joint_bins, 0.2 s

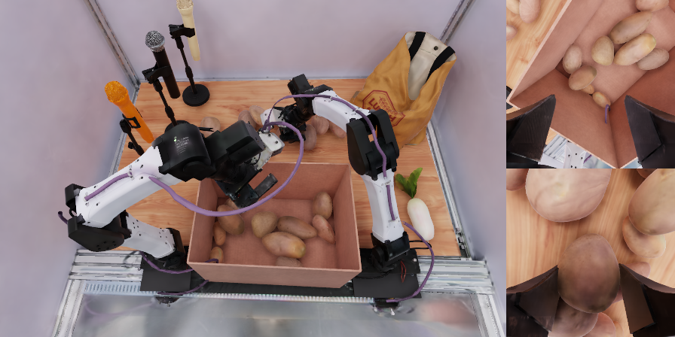R joints 26 131 105 -44 -25 -76, 444 -43 38, 9 51 -86, 94 24 24, 72. L joints -68 77 97 -85 -8 -13, 109 84 291, 30 -35 -89, -79 -61 -3, 91. Camera -200 15 947, 48 6 -88, 3 -100 -5

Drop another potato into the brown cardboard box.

131 108 125 114 130 136 87 157 126 139 128 125 137 254
